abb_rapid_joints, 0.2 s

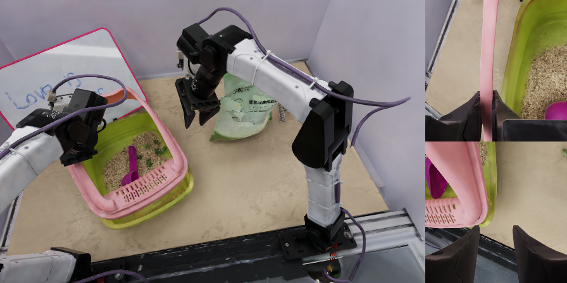R joints 36 113 116 -71 -10 23, 317 -19 213, 17 36 -92, 28 -91 -30, 39. L joints -22 75 63 -57 -43 -34, 271 306 182, 48 54 -70, 44 -83 -34, 11. Camera -124 1 749, 56 -9 -82, -16 -99 0
T_ROB_R: MoveAbsJ [35.9,113.2,116.3,-71.3,-10.0,23.2], vmax, fine, tool0;
T_ROB_R: g_MoveTo 38.7;
T_ROB_L: MoveAbsJ [-21.7,75.1,62.5,-57.2,-42.5,-34.3], vmax, fine, tool0;
T_ROB_L: g_MoveTo 10.7;

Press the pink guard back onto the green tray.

T_ROB_R: MoveAbsJ [36.3,115.8,117.3,-66.4,-11.7,21.6], vmax, fine, tool0;
T_ROB_R: g_MoveTo 30.6;
T_ROB_L: MoveAbsJ [-21.6,73.9,57.8,-50.8,-37.2,-27.9], vmax, fine, tool0;
T_ROB_L: g_MoveTo 0.0;
